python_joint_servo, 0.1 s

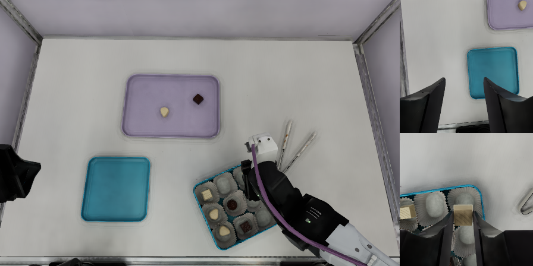R joints 42 73 41 -19 16 22, 251 -122 90, 63 21 -74, 27 -96 -4, 25. L joints 23 57 72 -60 21 19, 243 352 276, 75 -7 -66, -9 -100 1, 50. Camera 145 11 760, 32 0 -95, 0 -100 0
right.servo_j([0.728, 1.279, 0.718, -0.335, 0.276, 0.376])
right.gripper.move(0.025)
left.servo_j([0.408, 0.992, 1.251, -1.042, 0.361, 0.333])
left.gripper.move(0.050)

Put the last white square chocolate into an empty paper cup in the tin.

right.servo_j([0.726, 1.295, 0.731, -0.324, 0.251, 0.372])
right.gripper.move(0.008)
